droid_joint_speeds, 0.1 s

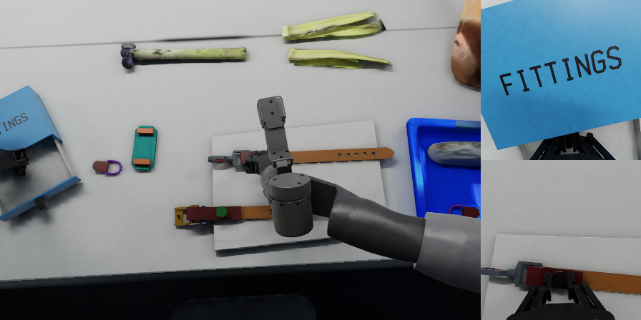R joints 77 29 -101 -94 126 14 -59, 521 -59 56, 56 7 -83, 12 -99 -1, 19. L joints -82 47 103 -45 -131 59 30, 537 453 26, 15 4 -99, 29 -96 0, 7. Camera 279 3 850, 28 -2 -96, -6 -100 0

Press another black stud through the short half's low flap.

[0.00, -0.01, 0.00, 0.01, 0.00, 0.01, 0.00, 0.91, 0.00, 0.00, 0.00, 0.00, 0.00, 0.00, 0.00, 1.00]
